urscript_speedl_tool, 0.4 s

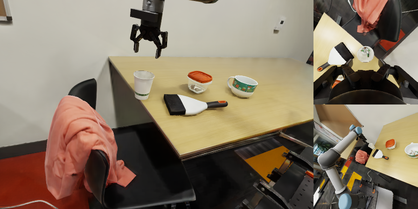R -4 222 751, 0 100 0, -92 0 39, 85. Camera 421, 8 51 86, 99 -16 0

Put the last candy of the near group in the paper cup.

halt
